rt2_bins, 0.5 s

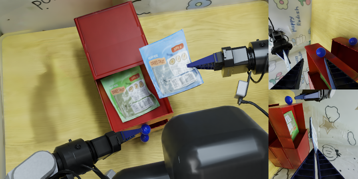R 334 -107 317, 4 98 -17, 2 17 99, 7. L 199 72 230, 16 -90 -40, -5 40 -92, 52. Camera 48 109 1266, 26 -6 -96, -21 -98 0

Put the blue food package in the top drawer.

0 144 163 134 157 123 113 255 153 138 166 94 123 128 126
